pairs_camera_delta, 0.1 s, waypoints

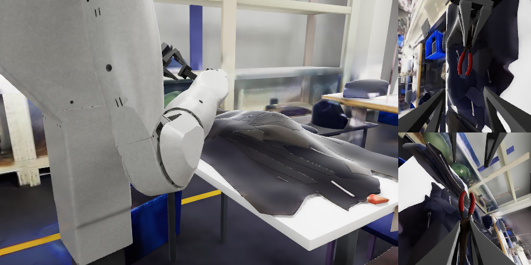R 15 -163 1074, -14 -10 99, 53 -85 -1, 14. L -68 -231 1136, 78 62 2, -62 77 -15, 60. Camera 359, 0 -96 -26

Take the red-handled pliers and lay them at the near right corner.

R: position x=+3 y=+17 z=-17 rotation rx=-1.1 ry=+1.8 rz=+3.0 grip=-14 | L: position x=-13 y=-7 z=-1 rotation rx=-0.1 ry=-0.4 rz=+1.2 grip=+1
